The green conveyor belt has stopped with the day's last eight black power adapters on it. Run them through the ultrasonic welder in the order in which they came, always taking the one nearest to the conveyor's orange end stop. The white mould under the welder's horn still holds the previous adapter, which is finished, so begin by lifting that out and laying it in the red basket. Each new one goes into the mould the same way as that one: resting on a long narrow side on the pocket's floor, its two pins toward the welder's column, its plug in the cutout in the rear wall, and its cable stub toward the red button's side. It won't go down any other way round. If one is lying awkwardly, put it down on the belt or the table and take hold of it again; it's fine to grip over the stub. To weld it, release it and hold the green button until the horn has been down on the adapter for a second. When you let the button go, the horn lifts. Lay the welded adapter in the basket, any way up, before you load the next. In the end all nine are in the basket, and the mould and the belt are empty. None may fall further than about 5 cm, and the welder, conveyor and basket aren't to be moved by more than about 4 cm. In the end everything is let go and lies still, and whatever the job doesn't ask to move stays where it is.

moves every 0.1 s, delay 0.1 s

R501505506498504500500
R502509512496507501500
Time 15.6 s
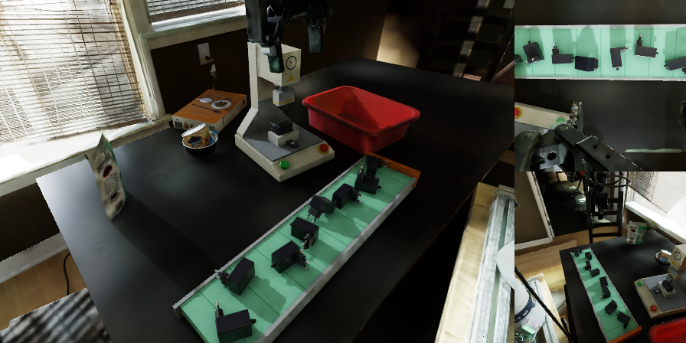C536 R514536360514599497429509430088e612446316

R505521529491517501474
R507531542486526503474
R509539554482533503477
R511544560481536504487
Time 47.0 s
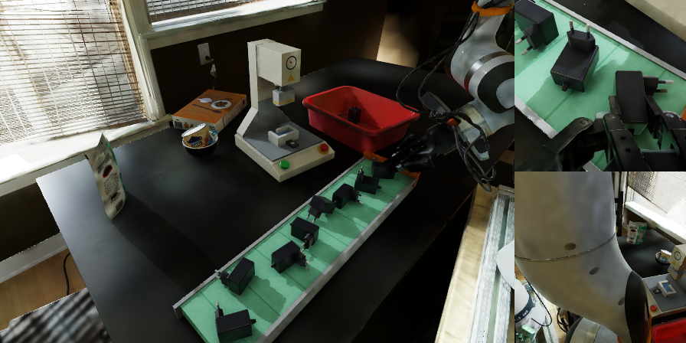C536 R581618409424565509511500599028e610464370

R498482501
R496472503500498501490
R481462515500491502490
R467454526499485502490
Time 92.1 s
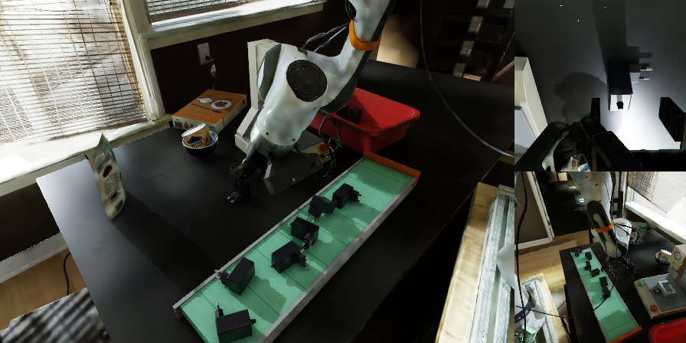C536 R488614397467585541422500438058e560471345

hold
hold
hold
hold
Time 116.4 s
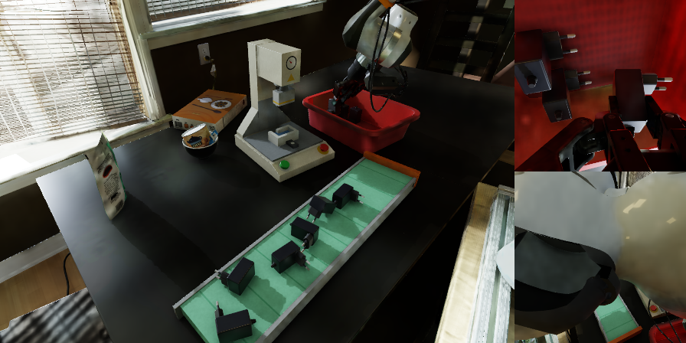C536 R565614502461588528417479449028e612491393

R483525519505497498490
R484523518505498498490
R486521518505498498490
R490516517505498498490
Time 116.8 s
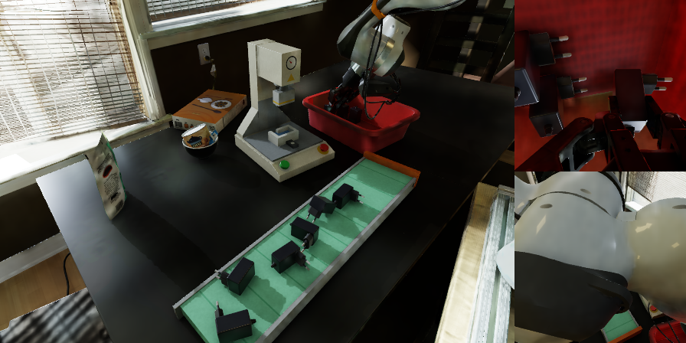C536 R562620503460587528417479448028e611496395

R492511516505498498490
R494507515505498498490
R495504514505498498490
R495503513505498497490
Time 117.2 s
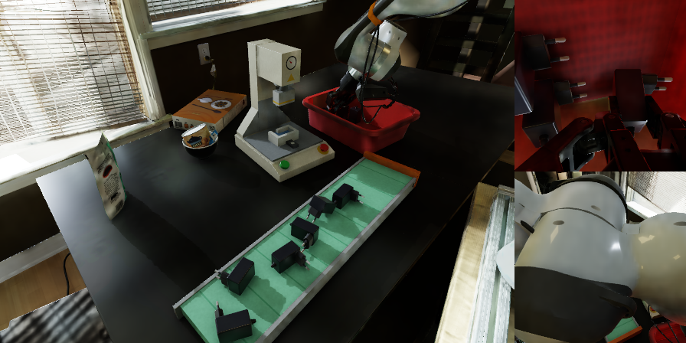C536 R561622504460587528417479448028e610499396

R495503512505498497490
R495503511504498497490
R496504509503499498490
R498503507
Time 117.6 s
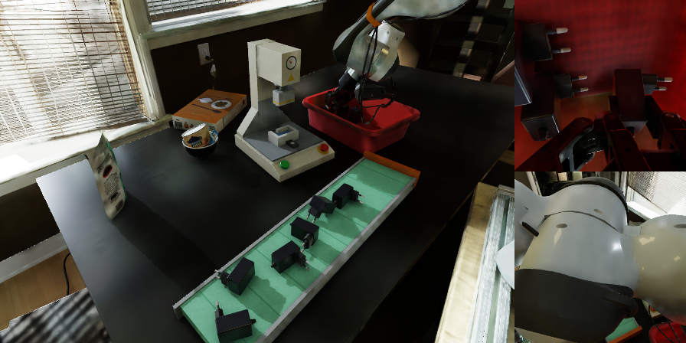C536 R560622506461587530418482446028e609500396

R500502504
R502501502
hold
hold
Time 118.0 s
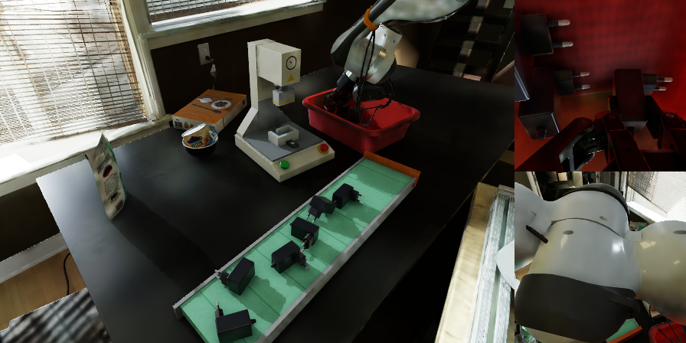C536 R560623508462587531418483445028e609502397

R500498499
R499499498
R499499498
R499499498
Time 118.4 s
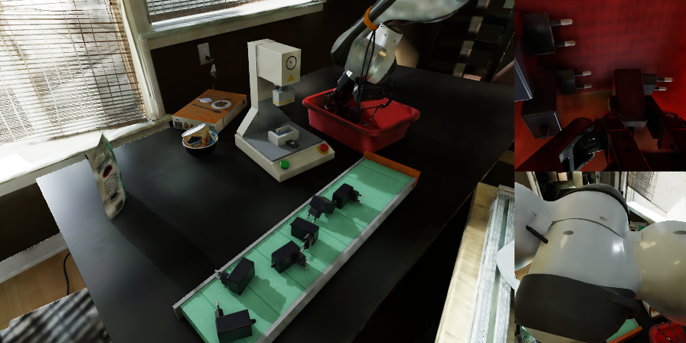C536 R560623508462587531418483446028e609502397

R500499498
R500499498
R501499498
R501499498
R501499498
R501499498
R501499498
R501499498
R500499498
R500499498
R500499499500500500514
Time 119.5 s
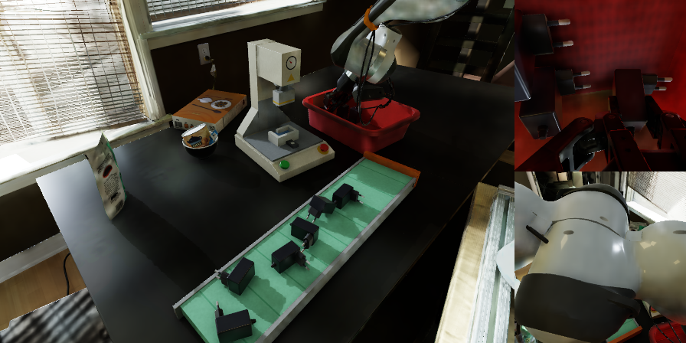C536 R560623508462587531418483446028e608502397

R500498500500500500513
R500498500500500500513
R500498500500500500506
R502495498
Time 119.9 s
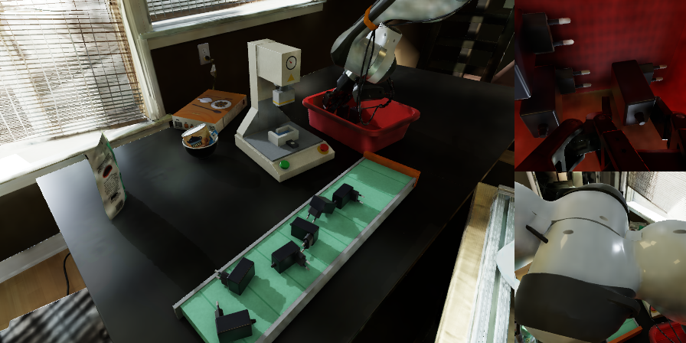C536 R560622508462587531418483446041e609501397

R504491496
R511479489500499499500
R517468483
R529461465500493493506
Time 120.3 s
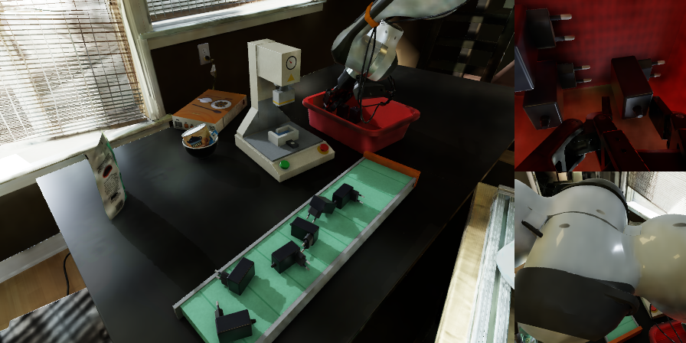C536 R561619507462587532417484446041e609497395

R538458449500487489506
R542460431499480482505
R544462418499475478500
R538463411499472475500
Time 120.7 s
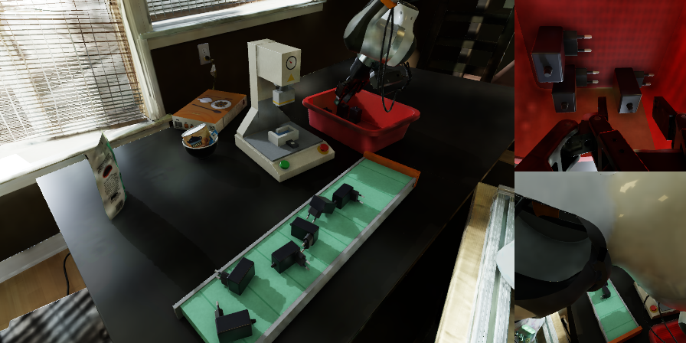C536 R574607492473593526426498432047e611479384

R531464408500469473500
R517467409500468471500
R507469412500467471500
R495473417500467472500
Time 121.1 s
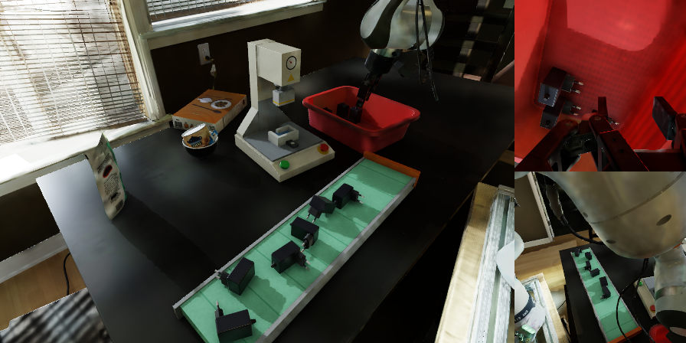C536 R581599467495598521454516412047e606463368

R487475422500468472500
R481480426500469473500
R478483429501469473500
R475487430501469473500
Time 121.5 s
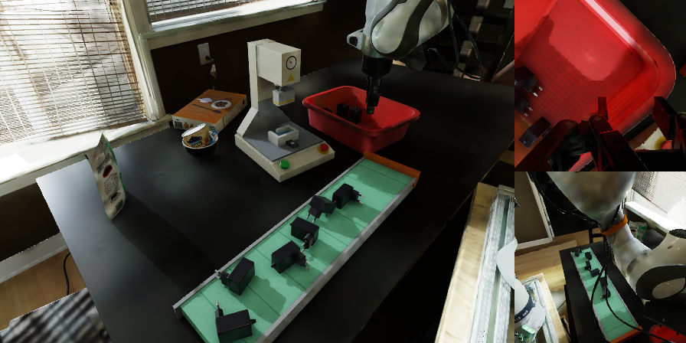C536 R576594445518596522492524403047e601455353

R473489430501469473500
R470493429501469473500
R467496428501469473500
R462501426502470474500
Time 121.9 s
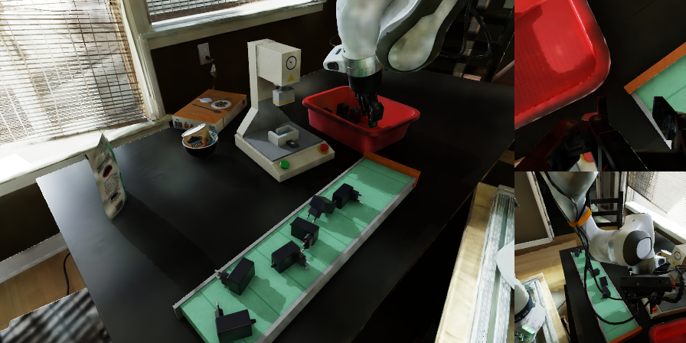C536 R569594425535589530525522406047e598451344

R459505425502472476500
R454510425501474478500
R450514426501476479500
R446519429500478481500
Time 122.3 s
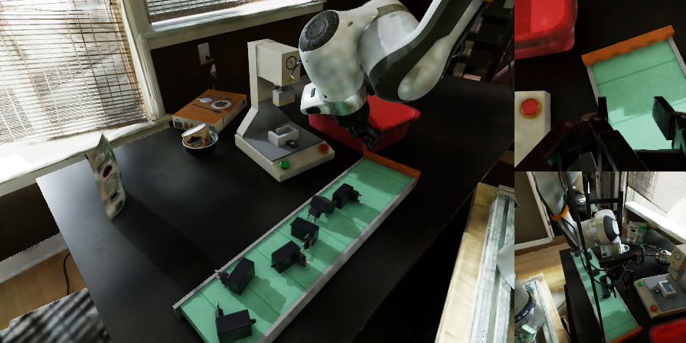C536 R557596397547577544557513418047e590452338

R443525431499480483500
R445527440498485486500
R448527448498489488500
R459524462497494491500
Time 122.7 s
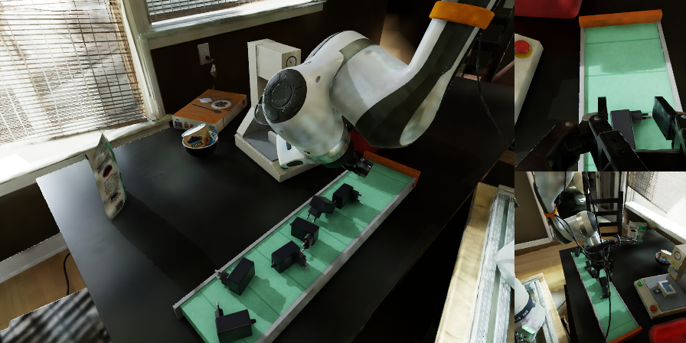C536 R544601380548568555572506431047e580456337

R467520471496497494500
R477516481496500496500e475515504
R484511487496501498500e483511502
R487508490496502498500
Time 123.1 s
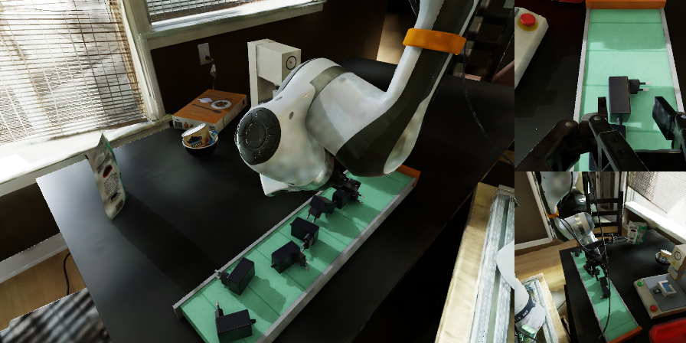C536 R540604377549567556574503433047e574459337

R489506491496502499500
R489505491496502499500
R489506490496501499500
R490505491496500498500
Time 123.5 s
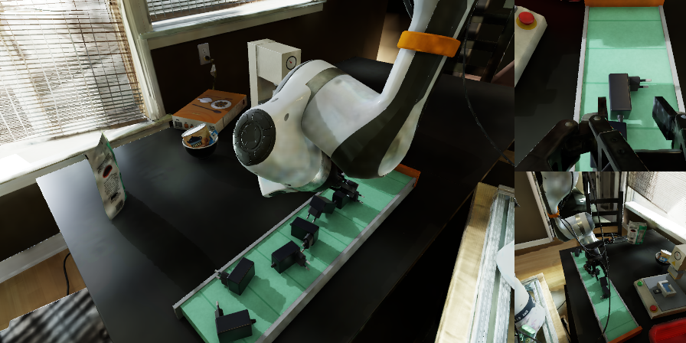C536 R539605375549568555573503431047e572460337

R493504494497500498500
R497503498
hold
hold
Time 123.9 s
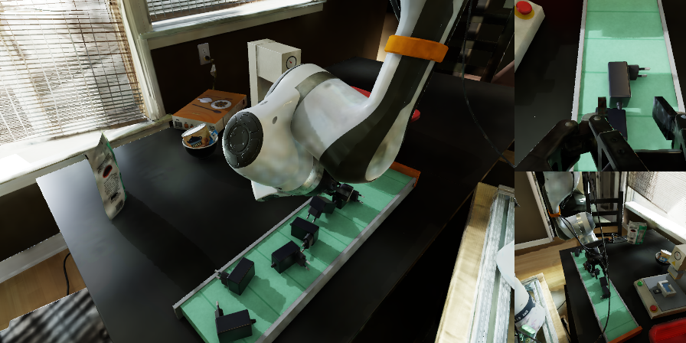C536 R537606374550568553573500431047e571461338

R501499501
R501498501
R501498501
R501498501
R501498500
R501498500
R501498500
R501498500
R501498500
R501498500
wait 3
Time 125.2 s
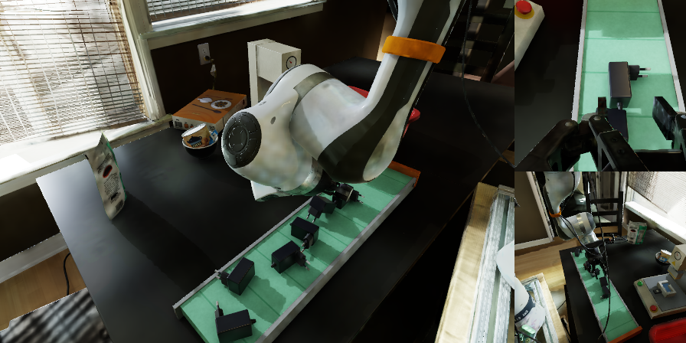C536 R537606374551568553572500431047e570461338

hold
hold
hold
hold
hold
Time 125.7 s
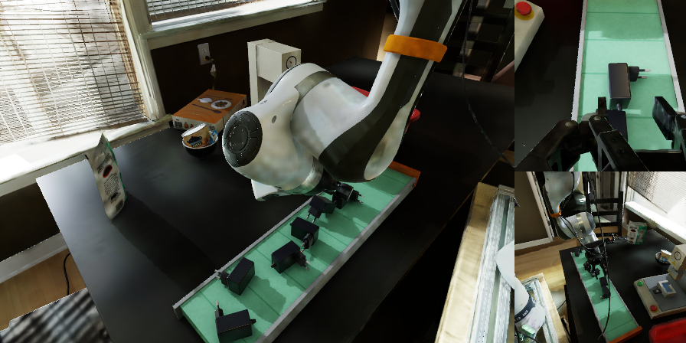C536 R538605374551568553573500431047e571461338

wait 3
R500502502
R502504503
R505509507
R507514510
R509520514
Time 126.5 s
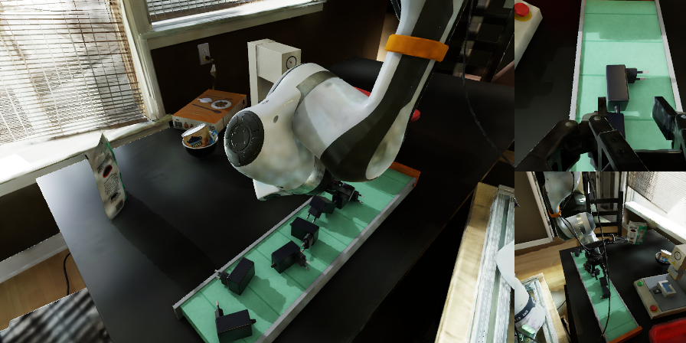C536 R540606375552568552572499430047e571461339

R509525518
R509529520
R509531520
R506528516
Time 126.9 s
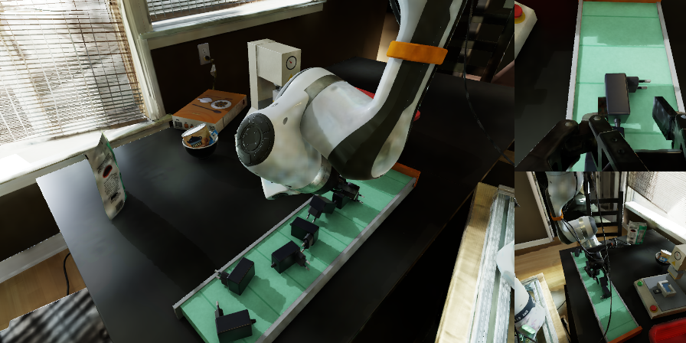C536 R544610380552568552572497431047e570462341

R503525513
R499520509502499502500
R496515506502499503500
R495513505502499503500
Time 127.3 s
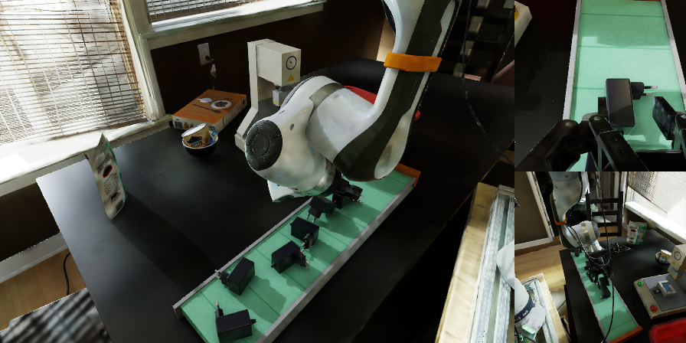C536 R546613381552568552572497431047e569464343

R494511505502499503500
R495511505502499503500
R495511505502499503500
R497510504
